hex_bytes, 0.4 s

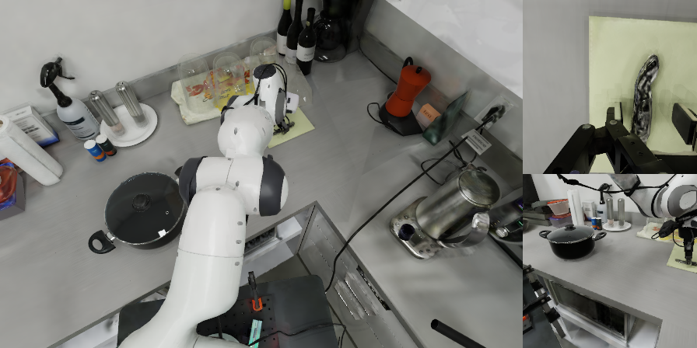R 67 948 757, 18 97 15, -51 -4 86, 52. Camera 971, -1 87 50, 100 1 0

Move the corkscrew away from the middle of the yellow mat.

80780283D80080080068A
